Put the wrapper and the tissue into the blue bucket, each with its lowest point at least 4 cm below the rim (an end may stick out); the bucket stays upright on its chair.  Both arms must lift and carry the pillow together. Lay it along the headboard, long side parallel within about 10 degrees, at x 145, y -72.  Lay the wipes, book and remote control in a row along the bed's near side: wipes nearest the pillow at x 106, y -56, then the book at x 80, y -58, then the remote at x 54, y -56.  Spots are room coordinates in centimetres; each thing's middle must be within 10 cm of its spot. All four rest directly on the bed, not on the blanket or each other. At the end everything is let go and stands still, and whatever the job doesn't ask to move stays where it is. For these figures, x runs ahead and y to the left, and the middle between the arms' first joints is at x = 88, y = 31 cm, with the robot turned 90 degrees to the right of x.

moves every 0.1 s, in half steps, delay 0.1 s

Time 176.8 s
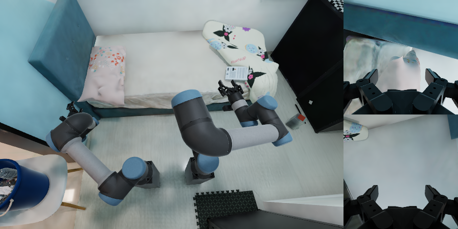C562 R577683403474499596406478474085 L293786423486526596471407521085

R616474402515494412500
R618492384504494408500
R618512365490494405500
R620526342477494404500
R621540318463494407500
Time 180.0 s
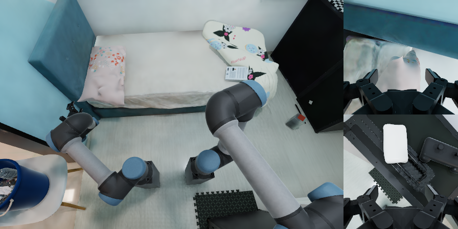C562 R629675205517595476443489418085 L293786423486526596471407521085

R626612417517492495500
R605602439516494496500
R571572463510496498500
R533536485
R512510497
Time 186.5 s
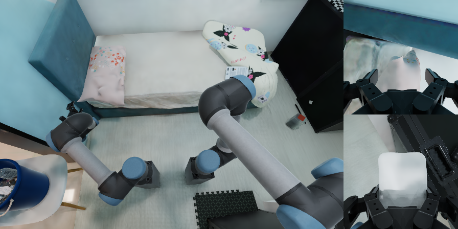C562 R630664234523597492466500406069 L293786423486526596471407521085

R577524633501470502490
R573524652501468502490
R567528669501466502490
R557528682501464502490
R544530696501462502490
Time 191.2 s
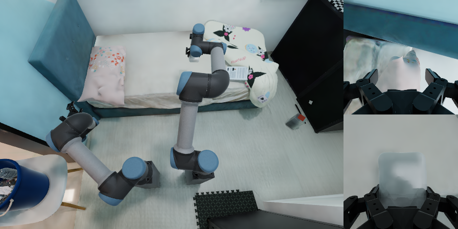C562 R537733504501597524600500497069 L293786423486526596471407521085

R293626559500472500490
R295628532500474500490
R278642515500474500490
R304626511500476500490
R318620491500478500490
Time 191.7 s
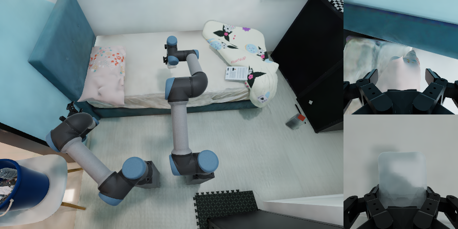C562 R486765514495597524598500519069 L293786423486526596471407521085

R314626475500476500490
R261662457500470500490
R298640447500474500490
R339616448500480500490
R383586456500486500490
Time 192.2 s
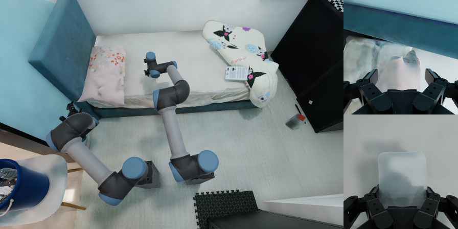C562 R440796505490597522592500539069 L293786423486526596471407521085

R432554471500492500490
R471526486
R495510498
R500506500
R500506500
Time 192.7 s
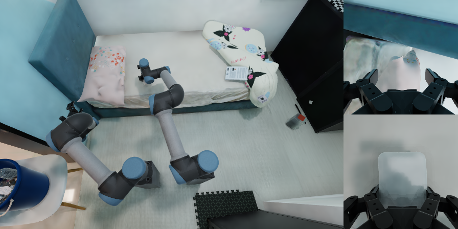C562 R431802501490597522591500542069 L293786423486526596471407521085

R500506500
R500506500
R500502500
R502502499
hold
R500502500
R501504502
R501506502
R502506499
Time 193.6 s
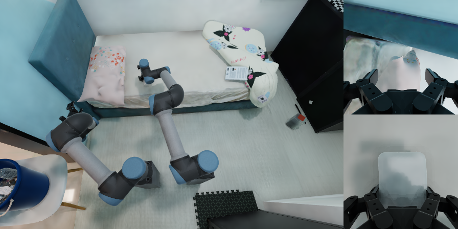C562 R431803502490597522591500542069 L293786423486526596471407521085

R502506499
R502506499
R501504502
R501504502
R501506502
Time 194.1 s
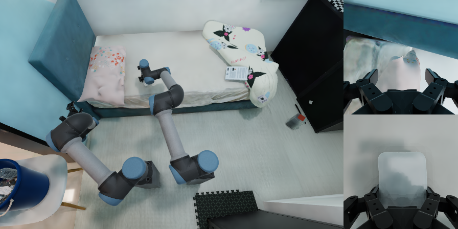C562 R431804501490597522591500542069 L293786423486526596471407521085

R500506500
R500506500
R501506502
R501506502
R500506500
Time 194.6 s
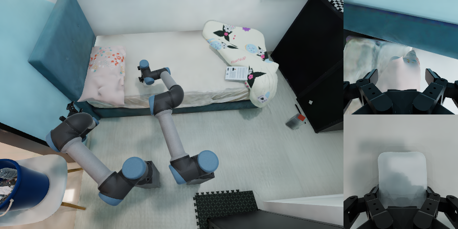C562 R431806501490597522591500542069 L293786423486526596471407521085

R502506499
R502506499
R500508500
R502508499
R502508499
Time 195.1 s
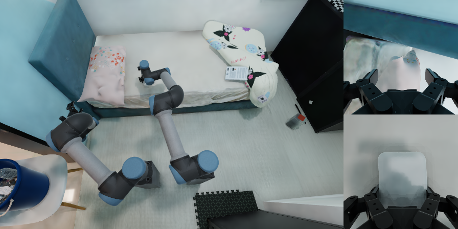C562 R431807502490597522591500542069 L293786423486526596471407521085

R502508499
R500506500
R501506502
R501506502
R501506502
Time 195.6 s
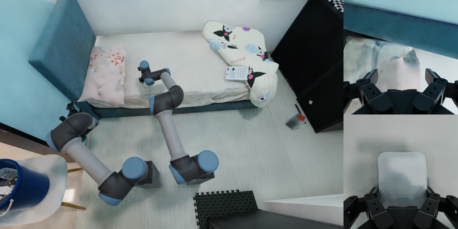C562 R431808501490597522591500542069 L293786423486526596471407521085

R500506500
R500500500
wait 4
R500496500
R500496500500500500516
R500498500500500500516
R500496500500500500516
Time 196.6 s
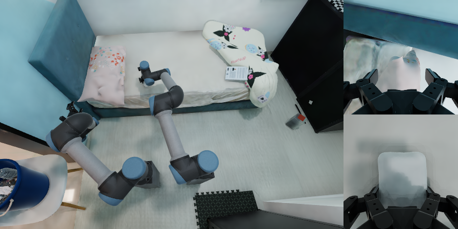C562 R431808502490597522591500542073 L293786423486526596471407521085

R500496500500500500512
hold
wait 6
R501472497
R502448495
R505410491
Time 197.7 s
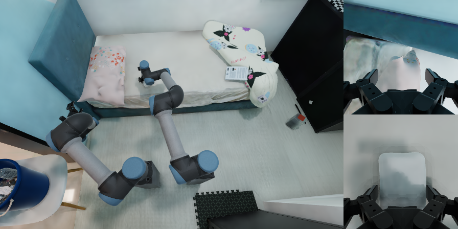C562 R431806501490597522591500542085 L293786423486526596471407521085

R506392489
R506378487500500500460
R506380487500500500460
R506424493500500500460
R503468497500500500460
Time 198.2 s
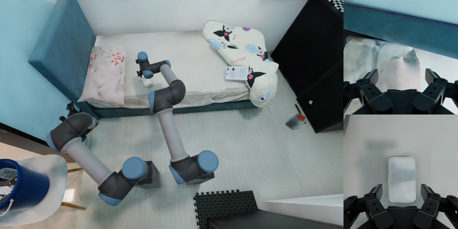C562 R432781499490597522591500542063 L293786423486526596471407521085

R503500501500500500460
R503502501500500500460
R503502501500500500469
R500502500500500500484
hold
